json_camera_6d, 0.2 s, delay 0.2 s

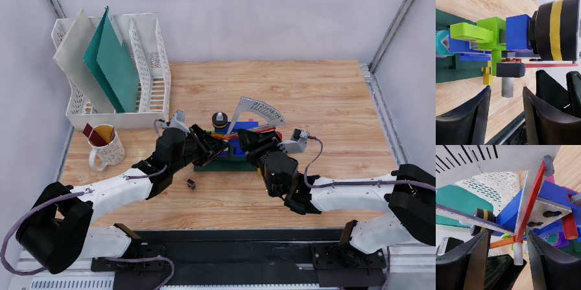R 79 -25 872, -20 -78 60, 47 46 75, 40. L 7 4 902, 62 -41 67, 49 -46 -74, 32. Camera 920, -1 -53 -85
{"right": {"position": [0.079, -0.025, 0.872], "rotation": [0.860, -0.430, -0.274, 0.471, 0.462, 0.751], "gripper": 0.040}, "left": {"position": [0.007, 0.004, 0.902], "rotation": [-0.613, -0.785, 0.088, 0.487, -0.463, -0.740], "gripper": 0.032}}

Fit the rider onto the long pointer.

{"right": {"position": [0.095, 0.015, 0.869], "rotation": [0.787, -0.516, -0.338, 0.583, 0.444, 0.680], "gripper": 0.041}, "left": {"position": [-0.009, 0.031, 0.884], "rotation": [-0.571, -0.820, 0.041, 0.548, -0.418, -0.724], "gripper": 0.031}}
